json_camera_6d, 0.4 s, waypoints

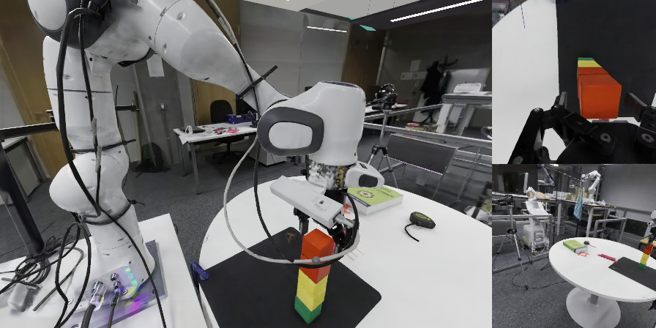R 167 185 454, 3 93 37, -55 -30 78, 86. Camera 575, -3 -93 -37
{"arm": {"position": [0.167, 0.185, 0.454], "rotation": [-0.838, 0.222, -0.499, -0.545, -0.295, 0.785], "gripper": 0.086}}

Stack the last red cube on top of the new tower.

{"arm": {"position": [0.134, 0.101, 0.426], "rotation": [-0.843, 0.214, -0.493, -0.537, -0.297, 0.790], "gripper": 0.087}}
